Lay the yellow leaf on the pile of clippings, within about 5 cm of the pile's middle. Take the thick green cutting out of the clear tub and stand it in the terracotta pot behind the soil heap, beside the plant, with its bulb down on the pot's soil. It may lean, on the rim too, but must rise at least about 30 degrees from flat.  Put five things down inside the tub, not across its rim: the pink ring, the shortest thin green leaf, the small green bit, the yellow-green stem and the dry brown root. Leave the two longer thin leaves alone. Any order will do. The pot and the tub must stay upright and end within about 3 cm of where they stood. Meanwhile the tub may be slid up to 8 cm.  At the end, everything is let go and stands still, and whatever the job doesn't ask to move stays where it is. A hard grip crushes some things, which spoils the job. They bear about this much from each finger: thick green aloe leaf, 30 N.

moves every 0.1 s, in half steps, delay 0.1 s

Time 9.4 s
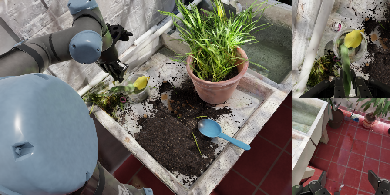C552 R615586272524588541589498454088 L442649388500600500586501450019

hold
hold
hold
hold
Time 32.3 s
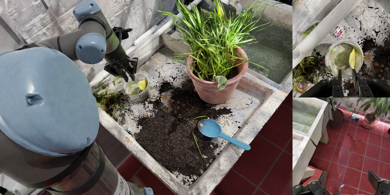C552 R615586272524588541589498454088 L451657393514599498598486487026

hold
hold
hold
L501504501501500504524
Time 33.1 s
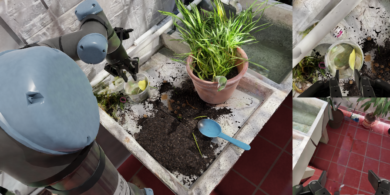C552 R615586272524588541589498454088 L452658393511599498599489488049

L519550524505494536500
L517556522504496529500
L513558518503496521500
L511552512502498514500
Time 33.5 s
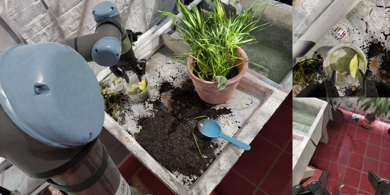C552 R615586272524588541589498454088 L454664396498600500600502490049

L507546507501498507500
L501540501
L496534501
L487526501
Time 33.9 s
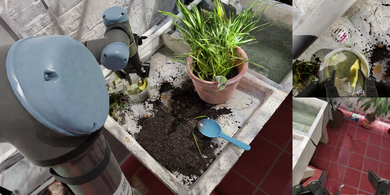C552 R615586272524588541589498454088 L455670397495600500600505491049

L482518500
L477514502
L477510502
L482506500
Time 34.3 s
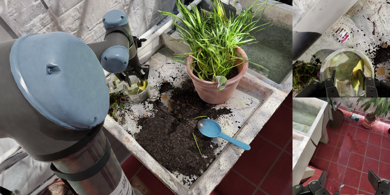C552 R615586272524588541589498454088 L453671397495600500600505492049

L486506499
L492504500
L496504498
L497502497
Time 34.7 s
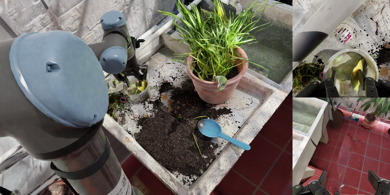C552 R615586272524588541589498454088 L451672397495600501600505491050

hold
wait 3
L507504499499502493512
L514508498498502483512
L514514498498502483512
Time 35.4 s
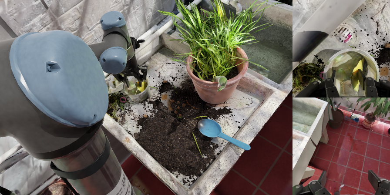C552 R615586272524588541589498454088 L451672397497600500600503491050

L511518498498500486512
L507520499500500492500
L504522499
L503522500
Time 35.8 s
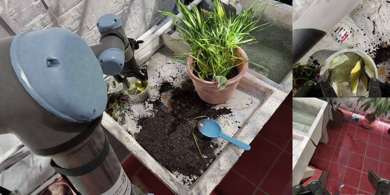C552 R615586272524588541589498454088 L453674397502600500600498491062

L503522500
L500518500
L500516500
L500512500
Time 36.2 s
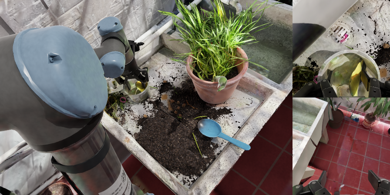C552 R615586272524588541589498454088 L453677397503600500600497491062

L500508500
L501504499
hold
hold
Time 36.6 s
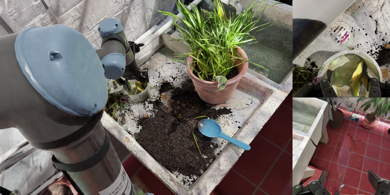C552 R615586272524588541589498454088 L453678397503600500600497491062

hold
hold
L500500500500500500471
L501498501500500500471
L501498501500500500471
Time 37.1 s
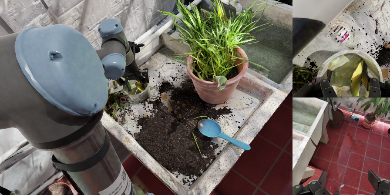C552 R615586272524588541589498454088 L453678397503600500600497491062

hold
L500498500500500500482
L499498501500500500491
L499498501500500500492
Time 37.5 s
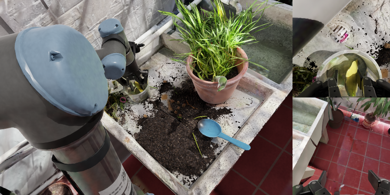C552 R615586272524588541589498454088 L453678397503600500600497491041

L499498501500500500492
L499490501
L500484500
L500470500
L500460500
L500458500
L500458500
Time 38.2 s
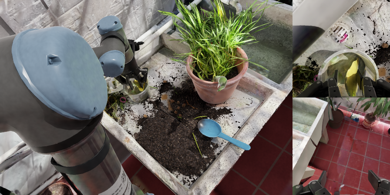C552 R615586272524588541589498454088 L453674397503600500600497491041

L500468500
L500480500
L500488500
L500494500
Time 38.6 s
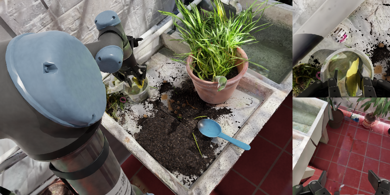C552 R615586272524588541589498454088 L453670397503600500600497491041

hold
hold
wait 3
L500484500499488501490
L500468500500478503490
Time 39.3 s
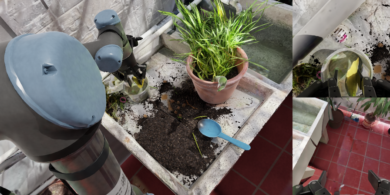C552 R615586272524588541589498454088 L453670397503600500600497491041

L492444491503448500490
L484424482507424499490
L475434472515394489490
L467450463522372480490
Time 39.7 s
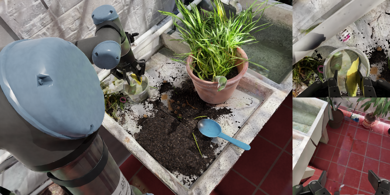C552 R615586272524588541589498454088 L452663396502600502599497514041

L464470457531358472490
L461484454536350468490
L459494454539346465490
L456500454540344464490
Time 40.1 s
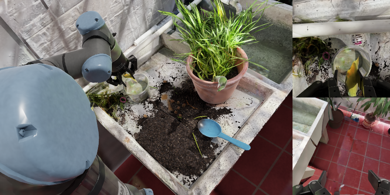C552 R615586272524588541589498454088 L447659391507598519573482566041

L451506458540342464490
L447510459542342463490
L432520470557356489490
L416530476573366518490
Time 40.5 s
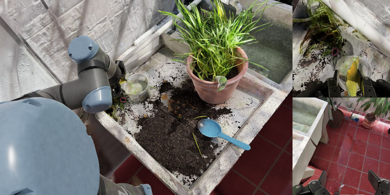C552 R615586272524588541589498454088 L441660386501592539515461591041

L407542489580376547490
L402548499586382565490
L404548513576400563490
L429536510557428548490
